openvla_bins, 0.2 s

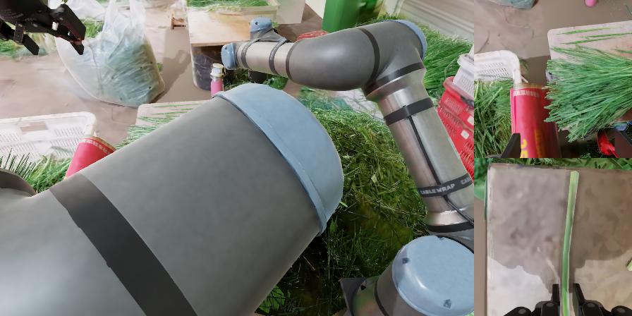R 81 -227 1153, 0 72 69, 20 68 -71, 16. L -360 -216 566, -2 31 95, 100 -1 2, 88. Camera 658, 0 -72 -69

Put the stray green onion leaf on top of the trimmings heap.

128 128 128 128 128 128 47 128 128 128 128 128 128 255
